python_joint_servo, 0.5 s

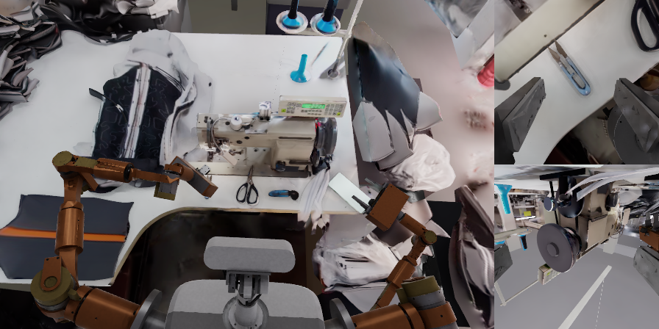R joints 123 -86 -34 -82 94 92 91, 453 -422 80, 59 80 3, -81 59 0, 84. L joints -12 57 -14 -118 -62 87 -61, 435 166 121, 26 -19 -95, -61 -79 0, 46. Camera -5 9 1235, 42 0 -91, 5 -100 2
right.servo_j([2.151, -1.509, -0.600, -1.435, 1.645, 1.609, 1.587])
right.gripper.move(0.084)
left.servo_j([-0.216, 1.002, -0.249, -2.065, -1.088, 1.523, -1.071])
left.gripper.move(0.046)

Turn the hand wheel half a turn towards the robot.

right.servo_j([2.212, -1.465, -0.637, -1.393, 1.636, 1.635, 1.615])
left.servo_j([-0.205, 0.998, -0.244, -2.073, -1.078, 1.520, -1.076])
